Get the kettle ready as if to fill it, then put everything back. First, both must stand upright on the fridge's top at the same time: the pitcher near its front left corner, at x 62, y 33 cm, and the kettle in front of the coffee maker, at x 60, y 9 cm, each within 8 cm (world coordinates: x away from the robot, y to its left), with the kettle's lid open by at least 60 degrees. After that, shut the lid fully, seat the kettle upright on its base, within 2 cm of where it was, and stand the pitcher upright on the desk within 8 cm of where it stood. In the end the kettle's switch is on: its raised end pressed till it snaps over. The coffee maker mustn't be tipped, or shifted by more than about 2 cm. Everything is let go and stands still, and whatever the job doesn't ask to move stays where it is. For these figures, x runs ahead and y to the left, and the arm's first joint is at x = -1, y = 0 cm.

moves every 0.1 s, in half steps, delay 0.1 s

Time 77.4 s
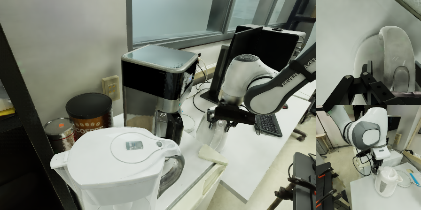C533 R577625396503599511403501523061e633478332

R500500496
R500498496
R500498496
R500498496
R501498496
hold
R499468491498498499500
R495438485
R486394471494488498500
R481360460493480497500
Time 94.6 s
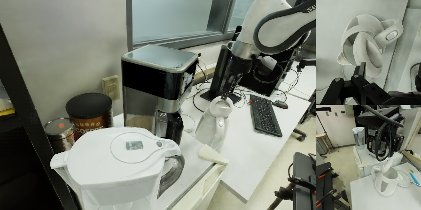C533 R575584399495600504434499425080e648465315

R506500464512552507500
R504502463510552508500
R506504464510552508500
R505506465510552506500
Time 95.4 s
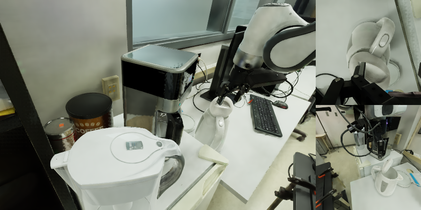C533 R575589393498599513404502471080e648464311

R504546480510550506500
R502554484510548506500
R498548488509536506500
R495546491506526507500
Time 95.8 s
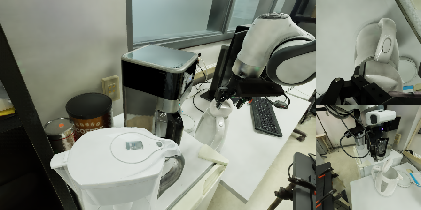C533 R577595391502598519400503496080e647465312

R496540494504520506500
R498536495504516506500
R497532497505514504500
R495528496505512504500
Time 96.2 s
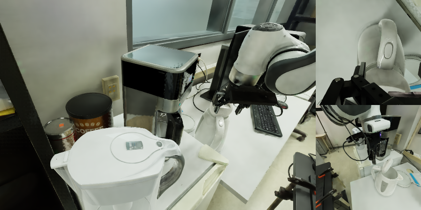C533 R577600391504598520400503506080e645466316

R495524496502510505500
R493522497502508505500
R494522500502508505500
R492518499502506505500
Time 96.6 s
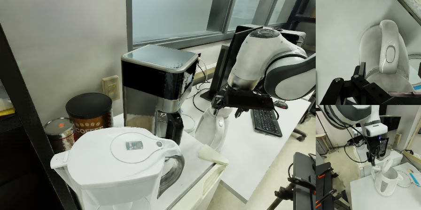C533 R577603391505598521401503511080e644467317

R492514499502504505500
R490508498
R490504498
R491502496
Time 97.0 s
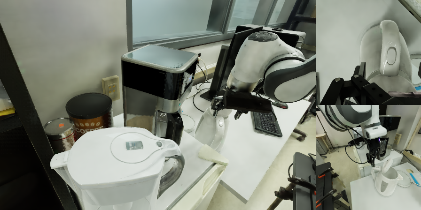C533 R577604392505598521401502514080e643468318

R493502497
R495502496
R500504496
R502504494
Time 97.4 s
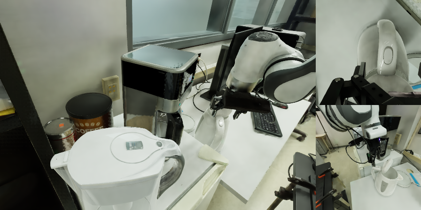C533 R576604392504597522401501514080e643468318

R504502495
R504500495
R503498497
R503498497
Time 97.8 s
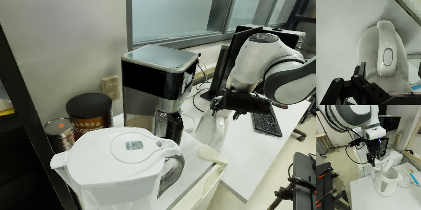C533 R576605391503598522401500514080e642468318

R503496499
R503496499
R502496501
R501496498
R501496498
R501496498
R501496498
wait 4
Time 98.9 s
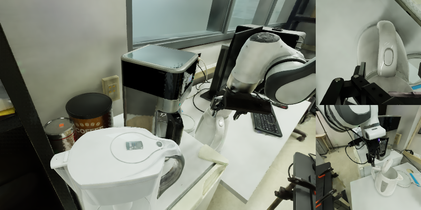C533 R576605391503597522401500514080e643468318

hold
hold
R499524504500500500482
R500548506500500500482
R499570513500500500485
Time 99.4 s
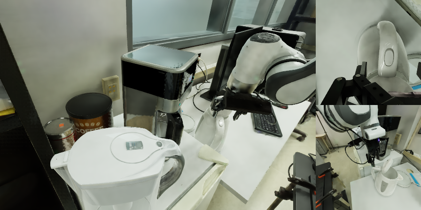C533 R576605391503597522401500514071e642468318

R497584518
R494582519
R492568520
R488554525
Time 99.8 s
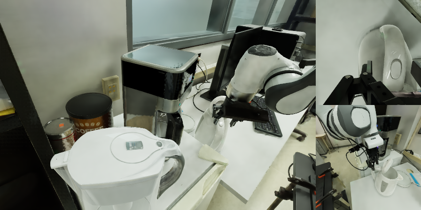C533 R578615391503598522401500514062e639471323

R484544528
R484540528
R485538526
R487532523
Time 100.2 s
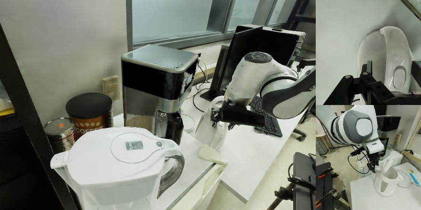C533 R578619392503598522401500514062e637473326

R488530523
R488530523
R490532524
R488530523
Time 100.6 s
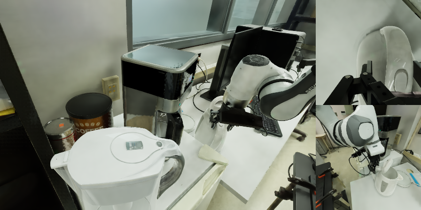C533 R578621393503598522401500514062e635474328

R489526522
R488522519
R489518517
R489516517
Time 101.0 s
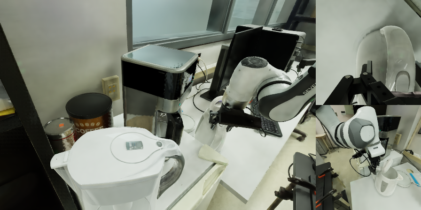C533 R578623394503598522401500514062e634476330

R490514513
R494512510
R498508506
hold
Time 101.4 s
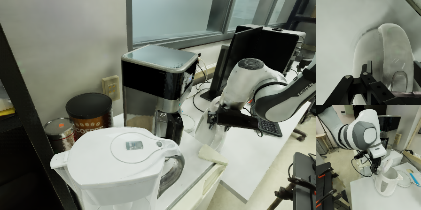C533 R576625396503598522401500514062e633477331

hold
R501496498
R501496498
R501496498
R501496498
R503496499
R503496499
R503496499
R503496499
R503496499
R503496499
R503496499
R503496497
R503498497
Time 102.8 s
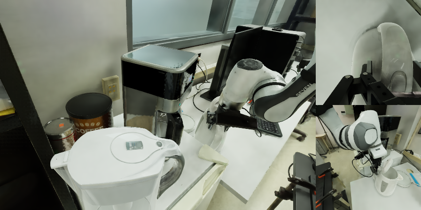C533 R576625397503597522401500514062e632477331

R503500497
R504500495
R504500495
R504500495500500500460
R501500496500500500460
